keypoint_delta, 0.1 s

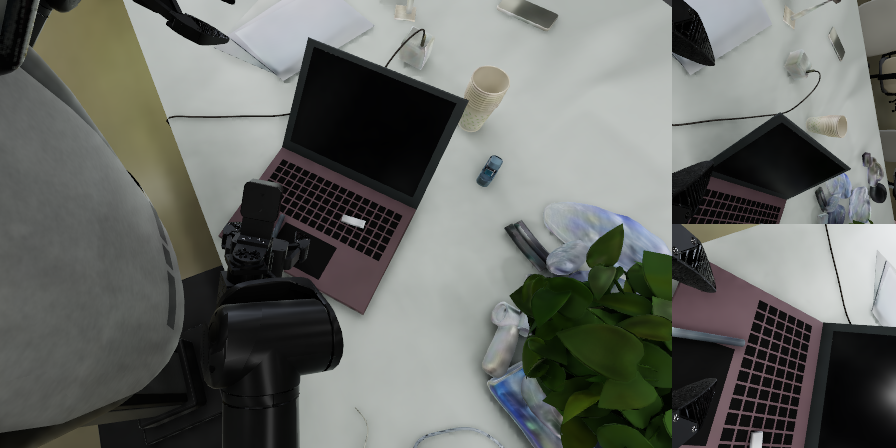R -117 642 272, -1 76 65, 98 14 -14, 85. L -181 481 607, 81 59 0, 0 0 -100, 92. Camera 706, 0 92 40, 100 0 0

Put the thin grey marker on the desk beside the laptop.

R499506499518502498483497503
